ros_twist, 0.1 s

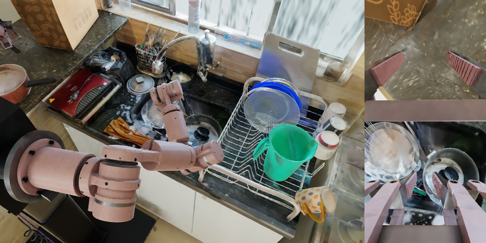R 522 -281 177, 45 -2 -89, 20 -97 13, 33. L 388 451 409, 31 1 -95, -63 -75 -21, 81. Camera -138 -661 1162, 53 29 -79, 48 -88 0

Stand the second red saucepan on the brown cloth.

right_twist: {linear: {x: 0.016, y: 0.012, z: 0.027}, angular: {x: 0.00, y: 0.00, z: 0.00}}
right_gripper: {position: 0.033}
left_twist: {linear: {x: 0.000, y: 0.000, z: 0.000}, angular: {x: 0.00, y: 0.00, z: 0.00}}
left_gripper: {position: 0.081}
